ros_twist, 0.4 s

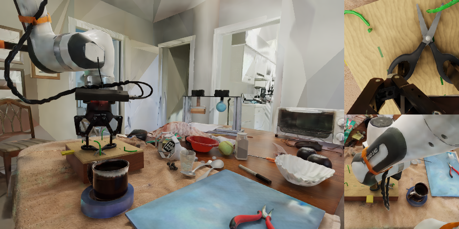R 376 164 77, -1 -2 -100, -94 34 0, 61. Camera 166 -401 233, 68 73 -9, 74 -68 3

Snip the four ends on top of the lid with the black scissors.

twist: {linear: {x: 0.001, y: 0.000, z: 0.000}, angular: {x: 0.00, y: 0.00, z: 0.00}}
gripper: {position: 0.061}
